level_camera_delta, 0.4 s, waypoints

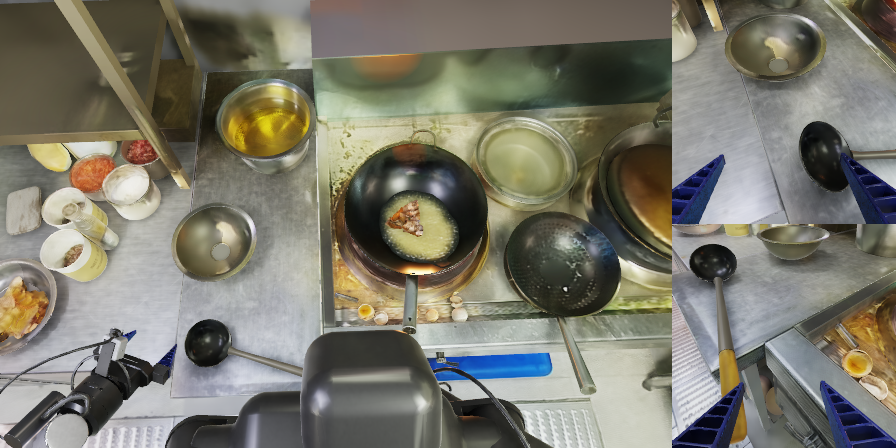R 81 1099 122, -75 40 53, 56 -3 83, 69. L -420 1010 170, 26 59 77, 95 -2 -31, 103. Camera 1186, 0 91 42, 100 0 0

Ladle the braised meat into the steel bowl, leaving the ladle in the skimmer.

R395504478503472504499
